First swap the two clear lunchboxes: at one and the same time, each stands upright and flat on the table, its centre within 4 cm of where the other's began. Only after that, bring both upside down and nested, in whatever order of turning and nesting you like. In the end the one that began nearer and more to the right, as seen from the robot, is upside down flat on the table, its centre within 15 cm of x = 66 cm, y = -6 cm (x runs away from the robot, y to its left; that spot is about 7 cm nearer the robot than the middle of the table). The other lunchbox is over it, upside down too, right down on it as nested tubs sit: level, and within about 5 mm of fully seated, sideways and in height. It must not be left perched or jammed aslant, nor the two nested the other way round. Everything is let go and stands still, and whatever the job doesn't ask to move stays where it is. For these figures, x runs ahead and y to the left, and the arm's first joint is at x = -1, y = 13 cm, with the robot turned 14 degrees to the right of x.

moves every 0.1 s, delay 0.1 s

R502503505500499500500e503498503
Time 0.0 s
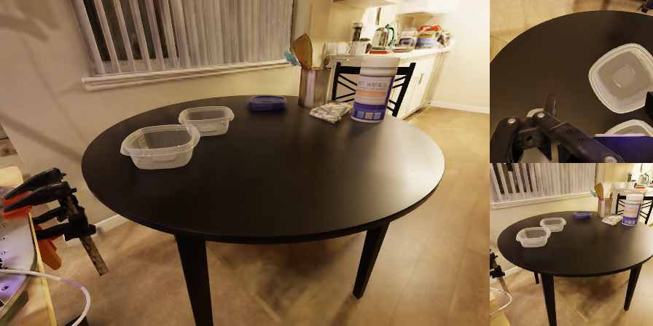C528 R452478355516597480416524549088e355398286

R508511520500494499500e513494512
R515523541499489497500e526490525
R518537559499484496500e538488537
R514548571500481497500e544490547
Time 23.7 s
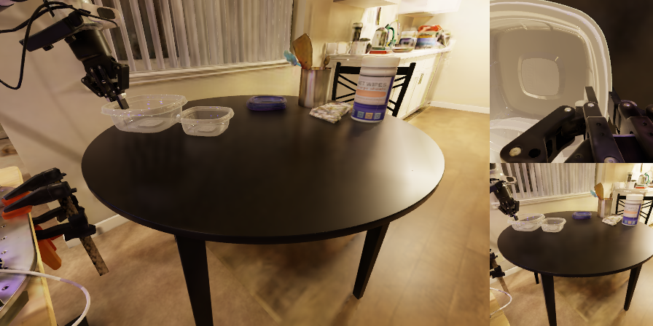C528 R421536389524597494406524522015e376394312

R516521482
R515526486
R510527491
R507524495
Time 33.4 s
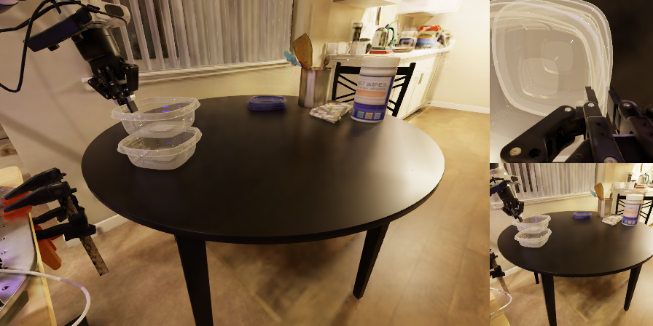C528 R429535383525597494406526522015e375393309

R498499493
R500499496
hold
hold
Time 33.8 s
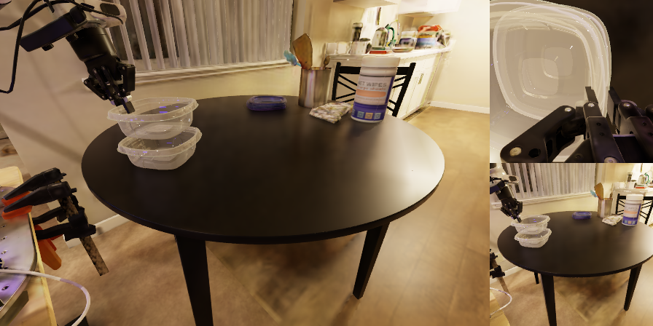C528 R429535381525597494406526522015e374393307

hold
R501512500
R500523500
R501527500
R501520502
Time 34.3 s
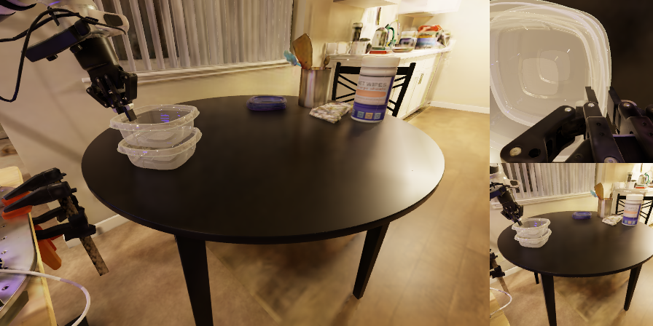C528 R429541380524597494406525522015e377394311

R502511502
R500511501
R500509500
R501508500
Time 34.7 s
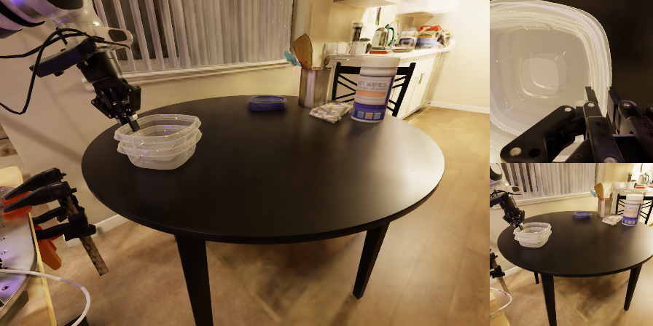C528 R429547380524597494406525522015e382395318

R500504501500501500528
R500503501500501500528
R500501501500500500527
R500500500500500500518
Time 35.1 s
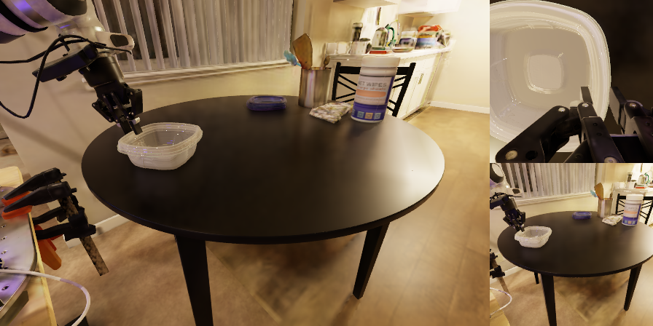C528 R429548380524597494406525522028e384395319

R498489501500500500510
R495479501
R494482500
R495494498
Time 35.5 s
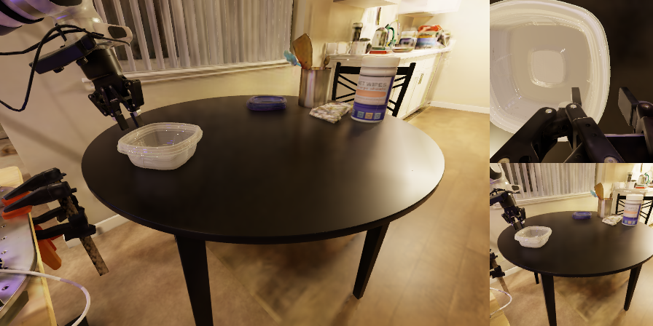C528 R428543381525597494406525522042e381394316

R499504499
R501502501
hold
hold
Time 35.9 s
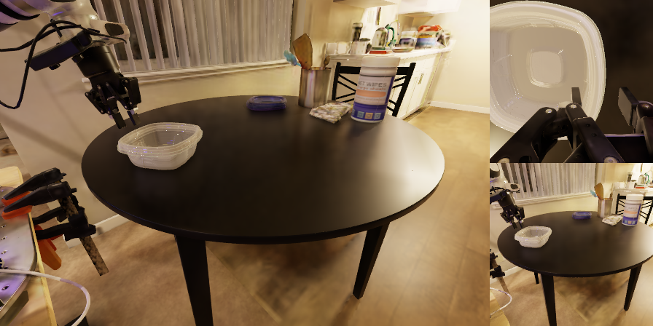C528 R428543381524597494406525522042e379394315

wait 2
R497498500498500492500
R493497501497500485500
R490496503496500481500
R492497503496500482500
